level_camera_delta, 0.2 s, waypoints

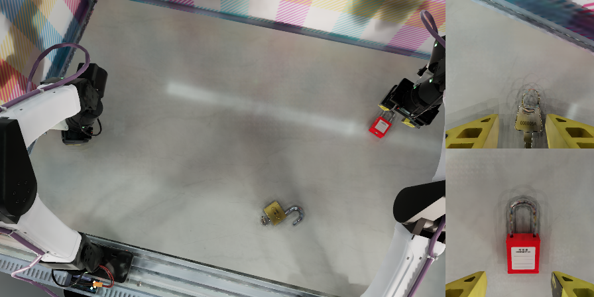R 443 670 280, 8 99 9, 78 0 -62, 46. L -403 724 250, -62 79 -3, -17 -10 98, 33. Camera 748, 1 96 27, 100 -1 0

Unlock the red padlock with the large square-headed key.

R500500500501500499499 L494458508500512502501
